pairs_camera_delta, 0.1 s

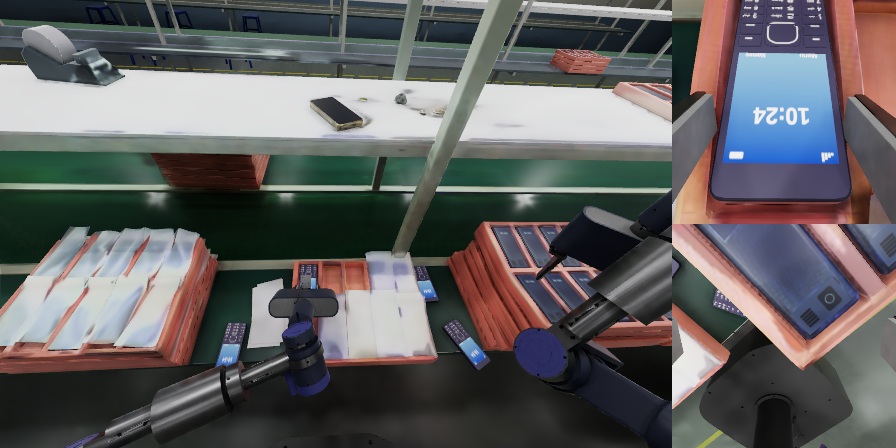R 477 130 513, -5 69 72, 77 49 -42, 89. L -85 193 745, -7 0 100, 100 1 7, 56. Camera 754, 5 -67 -74

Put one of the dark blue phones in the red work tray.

R: position x=+0 y=+0 z=+0 rotation rx=-0.1 ry=+0.0 rz=-0.1 | L: position x=+0 y=-2 z=+2 rotation rx=+0.1 ry=-0.1 rz=-0.1 grip=-5
